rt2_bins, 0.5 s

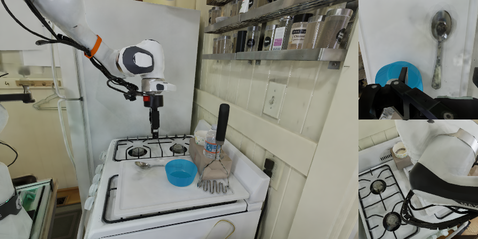R 475 60 204, -3 -20 -98, 27 94 -20, 86. Camera 259 -536 493, 45 83 -32, 89 -46 6

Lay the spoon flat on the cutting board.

0 128 128 127 128 128 128 0
